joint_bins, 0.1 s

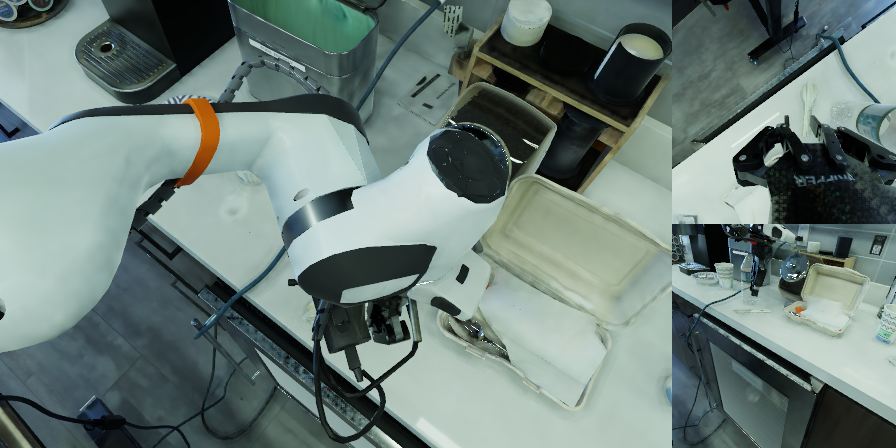R joints -16 24 -10 -96 8 111 2, 565 -252 103, -14 12 -98, 54 84 2, 42. Camera 390 -359 752, 34 31 -89, 66 -75 -1

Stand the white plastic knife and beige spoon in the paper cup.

128 131 128 131 129 128 128 123
